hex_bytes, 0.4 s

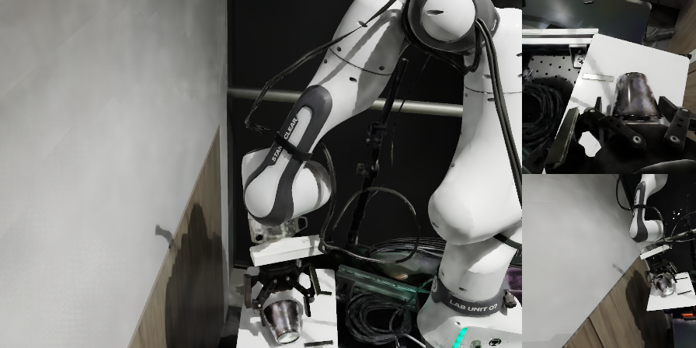R 50 891 728, 15 85 -50, -97 4 -22, 88. Camera 976, 0 59 81, 100 0 0

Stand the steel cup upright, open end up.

80080080080D7F780E000
